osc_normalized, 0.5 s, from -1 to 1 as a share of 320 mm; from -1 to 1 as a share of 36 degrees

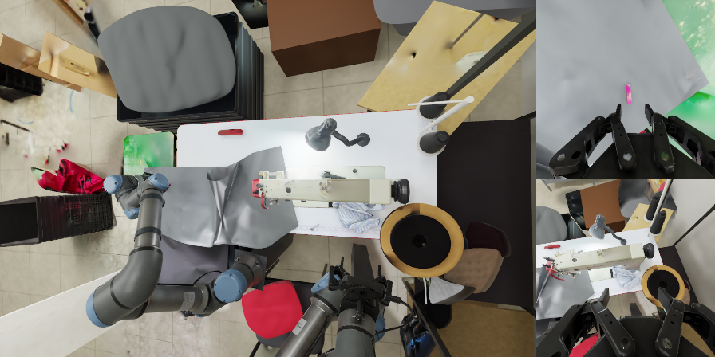R 266 -191 415, 47 -1 -88, -2 -100 0, 87. L 343 755 43, 0 0 -100, 52 85 0, 48. Camera 484 -134 1175, -3 29 -96, 14 -95 -29

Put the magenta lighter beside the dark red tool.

[0.000, 0.000, 0.000, 0.000, 0.000, 0.000, -1.00, -0.024, 0.012, 0.001, 0.000, 0.000, 0.023, -0.07]
